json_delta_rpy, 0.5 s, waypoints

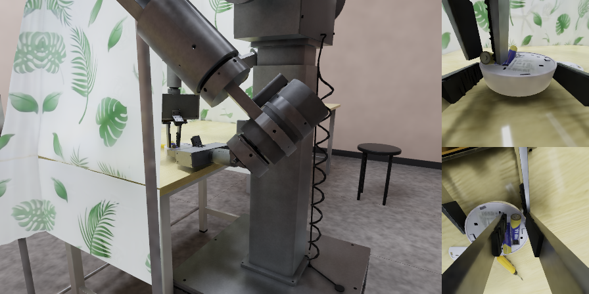R 280 111 56, 3 4 -100, 48 88 5, 25. L 267 81 27, 96 -27 -9, -27 -96 0, 94. Camera -369 835 278, 52 -82 -24, -84 -54 0

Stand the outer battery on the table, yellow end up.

{"right": {"position": {"x": 0.0, "y": 0.0, "z": -6.0}, "grip": 0.09}, "left": {"position": {"x": 0.8, "y": 0.5, "z": 0.1}, "grip": 0.82}}
